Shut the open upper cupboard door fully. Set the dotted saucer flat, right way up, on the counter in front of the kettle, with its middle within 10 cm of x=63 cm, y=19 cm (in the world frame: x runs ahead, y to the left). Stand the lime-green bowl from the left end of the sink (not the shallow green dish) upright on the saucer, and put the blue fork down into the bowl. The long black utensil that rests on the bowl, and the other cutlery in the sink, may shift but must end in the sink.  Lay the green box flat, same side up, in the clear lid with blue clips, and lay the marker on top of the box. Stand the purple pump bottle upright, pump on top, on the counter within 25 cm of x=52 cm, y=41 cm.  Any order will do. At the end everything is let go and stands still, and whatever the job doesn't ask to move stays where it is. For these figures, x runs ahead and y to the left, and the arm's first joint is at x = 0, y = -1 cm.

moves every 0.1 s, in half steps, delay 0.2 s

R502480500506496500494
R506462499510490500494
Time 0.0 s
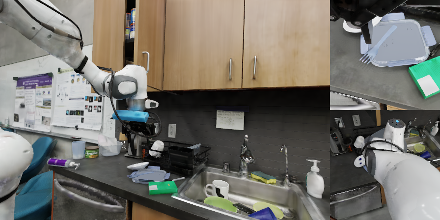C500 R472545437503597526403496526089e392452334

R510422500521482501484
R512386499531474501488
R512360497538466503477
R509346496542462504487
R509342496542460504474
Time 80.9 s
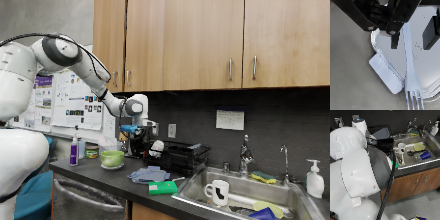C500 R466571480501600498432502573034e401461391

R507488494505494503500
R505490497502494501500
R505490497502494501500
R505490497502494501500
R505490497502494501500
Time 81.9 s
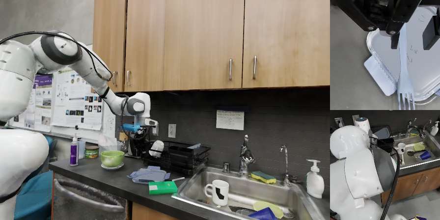C500 R469569479500600500430500571034e402460390

hold
hold
hold
hold
hold
hold
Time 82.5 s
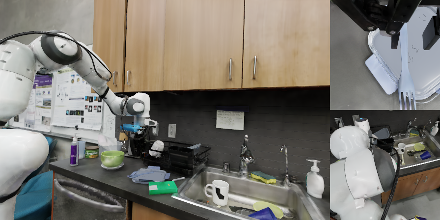C500 R468569479500600500430500571034e402460390

R509520504
R514540507
R523564511
R532582513
R535592516
R535590518
R531566517
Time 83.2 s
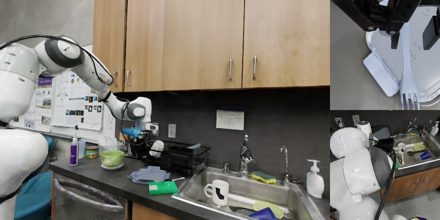C500 R470577480499600501430499572034e402462394

R525554518
R521544519
R517536518500496498500
R516534515
R514532513
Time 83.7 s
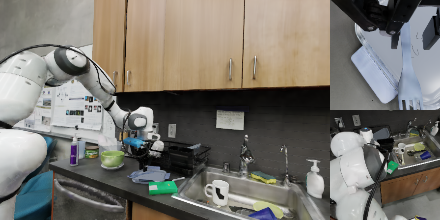C500 R472589480499600500430499572034e404468401

R513528511
R511526512
R510524508
R508522506
R507522502
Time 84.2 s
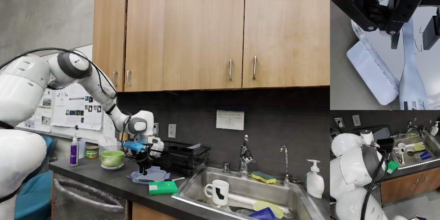C500 R473594481499600500430499571034e404470404

R505518503
R505514503
R505510503
R507508502
R507506502
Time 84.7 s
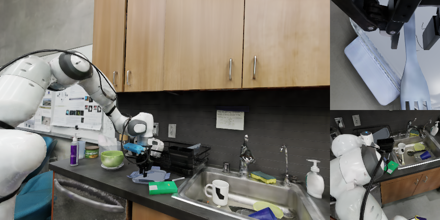C500 R473596481499600499430500571034e404471405

R505504503
R502502501
R502502501
hold
R502502501500500500466
R502502501500500500466
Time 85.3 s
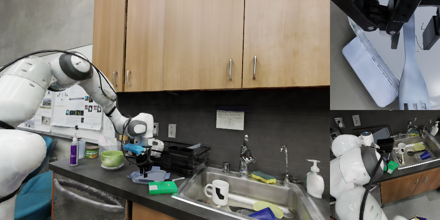C500 R473597481500600500429500571034e404471405

R500504502500500500470
R498504500500500500480
R498504500500500500486
R498504500500500500486
R498504500500500500486
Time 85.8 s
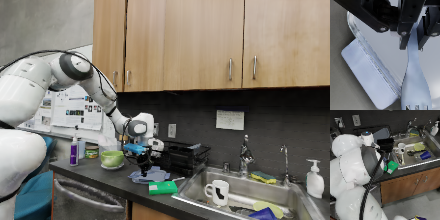C500 R474596481500600500429500571014e405471405

R498504500
R498504500
R498504500
R498504500
R498504500
R498504500
R498504500
R498504500
R498504500
R498504500
R498504500
R498504500
R498480500
R498456500
R486418510503500495490
R473382517508500490490
R451360527515502484490
R432354533521504478490
R418364535525506475490
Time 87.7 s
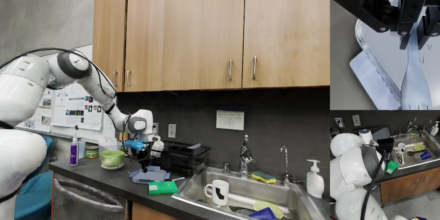C500 R474589485504600503428501570014e403469402

R409376533529506474490
R406392538532506471490
R407402542534506471490
R413422540533506473490
R420438536531506476490
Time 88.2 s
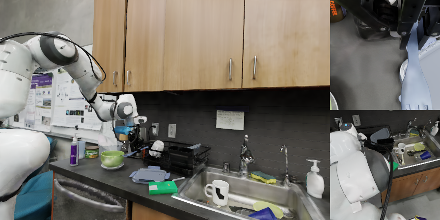C500 R461566498523595519429503570014e397459389

R435452531528506481490
R442462533528506481490
R443464537528506479490
R449470533526506481490
R448474540526506479490
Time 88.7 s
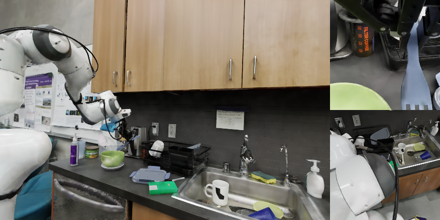C500 R447555510540584536430503571014e394456383

R448478548529506476490
R458480547525506477490
R467508543524506480490
R477534539520506483490
R492558527515506486490
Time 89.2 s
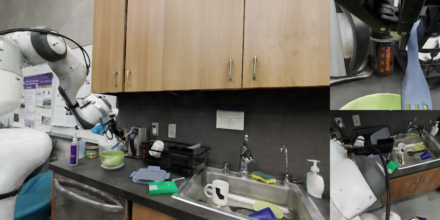C500 R435553518551572547431501572014e388458385

R502568516510504491490
R509546512509504494490
R512532507507502494490
R510520506507502496490
R507516504507502496490
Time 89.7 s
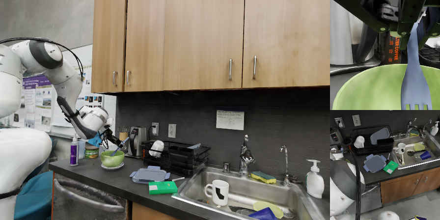C500 R431567520555567550432501573014e380463394

R507508502507502496490
R504502501505502497490
R504498499505502497490
R504494499505500497490
R504490499508500498490
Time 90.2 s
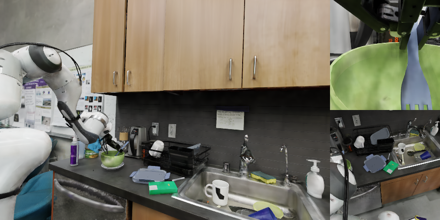C500 R431573520556566550433502574014e376467399

R503492497508500498490
R503492495506502499490
R502496493
R502492493
R505488495
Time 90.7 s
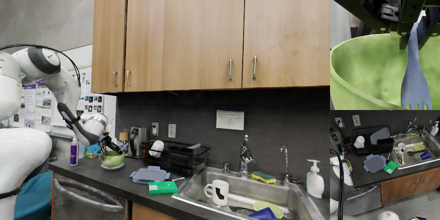C500 R430576520556566550432501574014e374468400

R505482495
R505480497
R505480497
R505480497
R505482495
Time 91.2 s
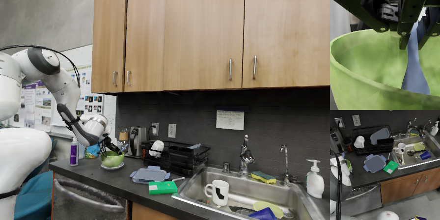C500 R430577519556566550433501574014e374469400

R503488495
R500494494
R499498494
R497498495
R497498497
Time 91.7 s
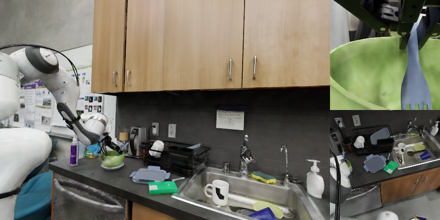C500 R431575519557564551433500574014e373469400

R500498498
R500498498
hold
hold
hold
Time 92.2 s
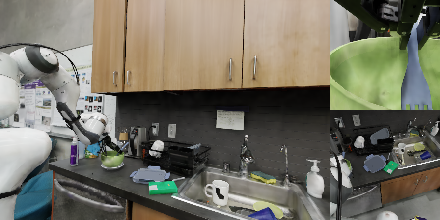C500 R431575519557565551433500574014e373468399

hold
hold
R500500502500500498515
R500500502500500498515
R500500502500500498515
R500500502500500498507
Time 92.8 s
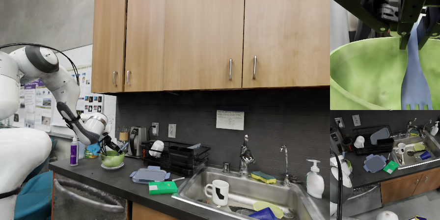C500 R431575519557565551433500574018e374468399

hold
hold
hold
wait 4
R492480492
R482462484
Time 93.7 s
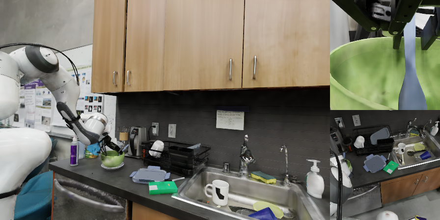C500 R430575519557565551433500574029e374468398

R469430465
R461406444499502504500
R491424422496506516500
R520452406492510525500
R547480400489512530500
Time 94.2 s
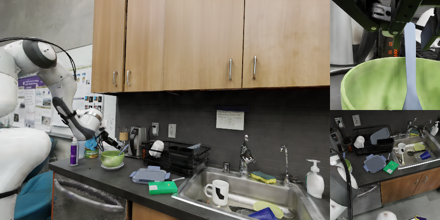C500 R427565517560562551434502575029e376463392

R560500401487514532500
R562510408487514532500
R563514414487514532500
R542512438492510525500
R543510442492512525505
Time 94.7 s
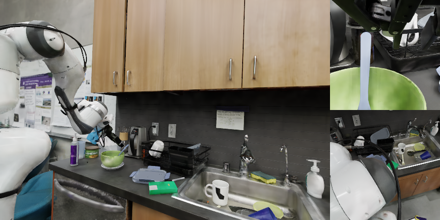C500 R437561503555572543440498580029e391455378

R549512440492514525505
R560512434490516527500
R547508447493512522500
R548508445494512524500
R551508442494512524500
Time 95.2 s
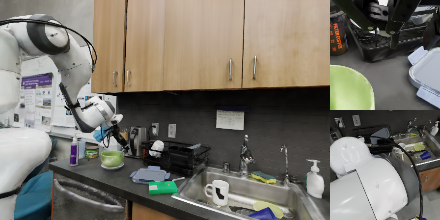C500 R447562492549581533447497585034e400453372

R560510436492514527500
R547508449495512522500
R549506449496512524500
R550508446496514524500
R561508439494516526500
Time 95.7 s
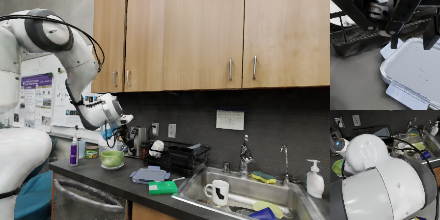C500 R458564482541587525454496589034e405453367

R548506453497512521500
R552504452497512521505
R556504451495514522505
R567504444494516524500
R552498462499514519500
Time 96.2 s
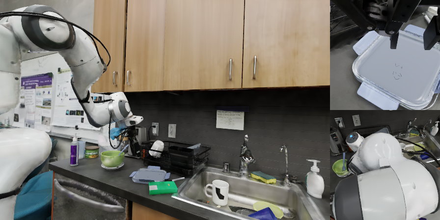C500 R467566472532593518461496592037e409453364

R555496464498514517500
R556498461497516519500
R568498452493518522500
R560492467495514514500
R566488469494514510500
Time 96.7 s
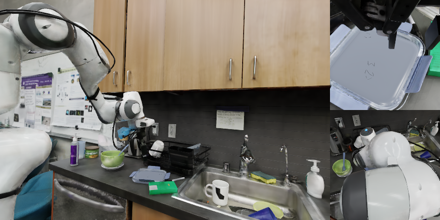C500 R477568462520597511469495595039e412453363

R568486467494516510500
R571490462495516514500
R561494470500516515500
R554496478502516516504
R548496486501516514500
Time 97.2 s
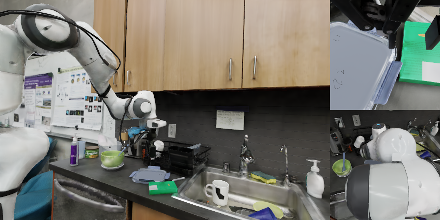C500 R487569452512599503475500597039e415454363

R543494491501516512500
R540492496502516508500
R537490499501514506500
R535490500501512504500
R533488500501512504500
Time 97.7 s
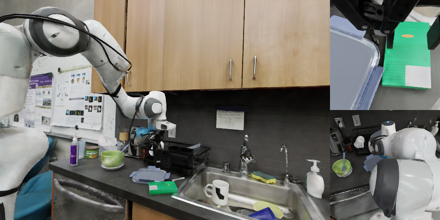C500 R493570446503600500480500598044e425457359

R533490500500512502500
R535490500502512501500
R533490502502512501500
R530488503502512500500
R527488508502510500500
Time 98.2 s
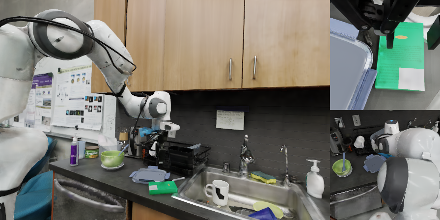C500 R496570444500600499481501598044e429458357

R523488509501510498500
R521488511503510497500
R521488509503510497500
R521488509503510497500
R518490508501508498500
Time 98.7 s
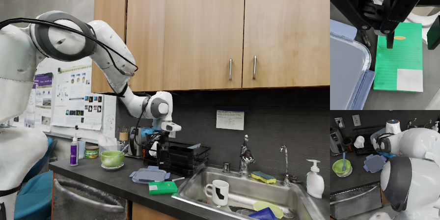C500 R497570444498600499482501598044e430459357

R512494507501506498500
R507498504
hold
hold
hold
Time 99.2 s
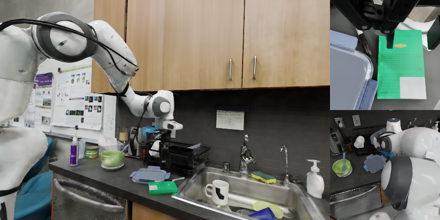C500 R499569445500600500486500599044e431460357

hold
hold
R512518499506500500513
R525538502513500501513
R538562505519500503525
R548580509526500504516
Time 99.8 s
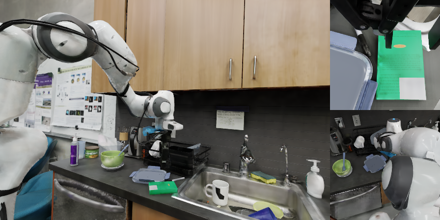C500 R500569445500600500487500599051e432460356

R547590513528498505529
R545590516530498505519
R529564517523496502510
R519556518519496501500
R513546517514494499500
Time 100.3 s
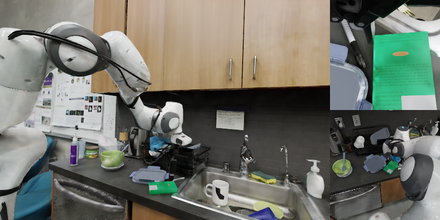C500 R509583444498599512489488599085e443467352

R512534516510494498500
R510530516507496496500
R510526514507496496500
R510522514507498494500
R511516512505498495500
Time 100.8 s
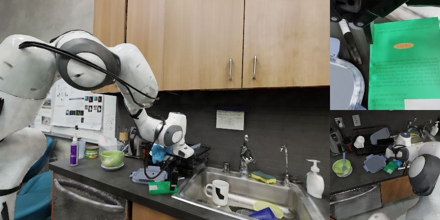C500 R510593445495599516488483598086e450473350

R510510514501500496500
R509504518497500495500
R508502515488500493500
R504502507478500493500
R502504500474502494500
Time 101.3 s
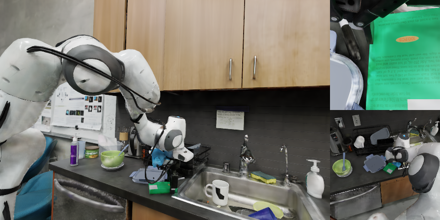C500 R510597446496599515487484598086e452476352

R503500497474502494500
R505496495482502494500
R507492494490500494500
R506490492
R508488492
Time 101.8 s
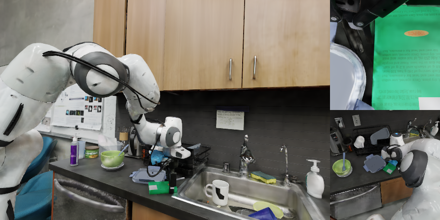C500 R509599447498600501487499599086e453476360

R506488492
R506488492
R506488492500500498460
R503490495500500498460
R501492496500500498460
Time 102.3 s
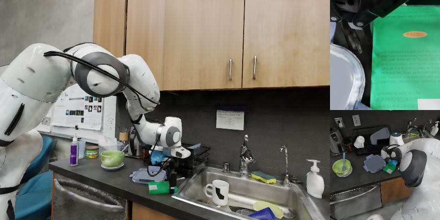C500 R510599447499600500487500599084e452476360

R497496497500500500460
R497498497500500500460
R495498497
R496500499
R496500499
hold
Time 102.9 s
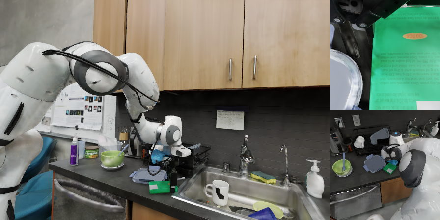C500 R510598447500600500487500599082e452475360

hold
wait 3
R500488492
R502476483
R501442481
R499412486
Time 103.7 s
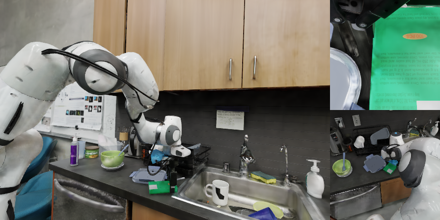C500 R510598446500600500487500599082e451475360

R484412512499502502490
R472424538498506500490
R462454563498510500490
R460478578499514502490
R460494586499516502490
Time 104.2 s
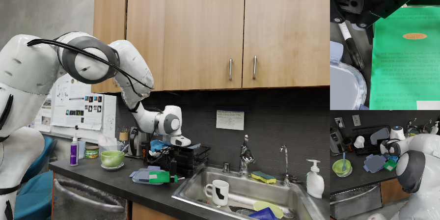C500 R509585447501600500491500600082e446470359

R463502590501518504490
R469506592501518504490
R471510592501520504490
R474514593501520504490
R476514595501520504490
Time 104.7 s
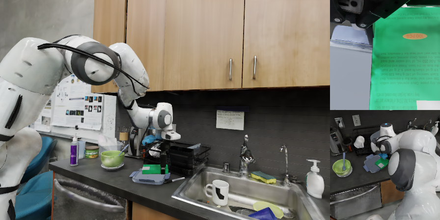C500 R500582461501600500501500600082e444470365

R479520590499518502490
R483528582499516502490
R496538559498510500490
R505548538498506500490
R514552521
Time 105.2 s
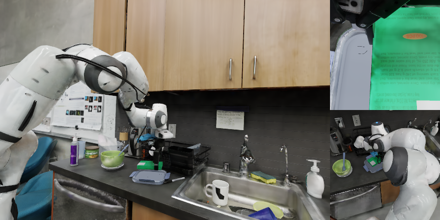C500 R492584475500600500512500599082e446473373

R518552516
R516540517
R513536519
R512532522
R510532522
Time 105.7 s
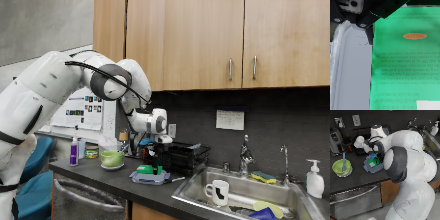C500 R492590475499600498514502599082e449477376

R510530524
R510530522
R507530519
R506530517
R506526517
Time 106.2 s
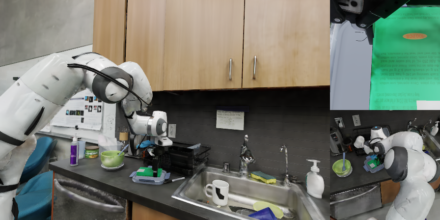C500 R492593475499600498514502599082e450479376

R504522517
R505518519
R505516519
R505516519
R507516519
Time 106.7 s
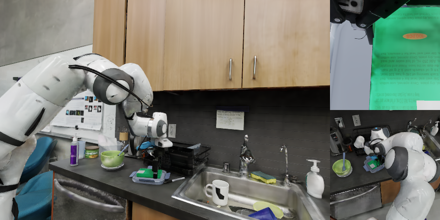C500 R492595475499600498514502599082e451480376

R504514516
R505510511
R506504509
R506500507
R505496503
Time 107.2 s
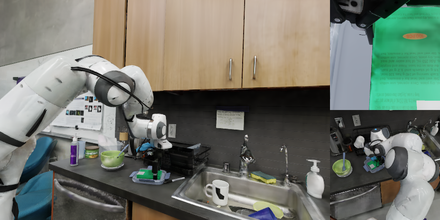C500 R492597477500600499514501599082e452481377

hold
hold
hold
hold
hold
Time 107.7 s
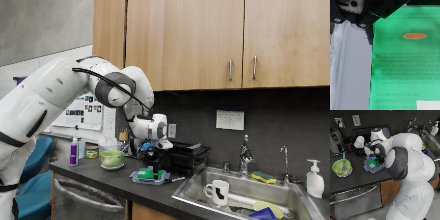C500 R493597478500600500514500599082e452481377

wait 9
R497500497500500500514
R498500499500500500507
R498500499500500500507
hold
hold
hold
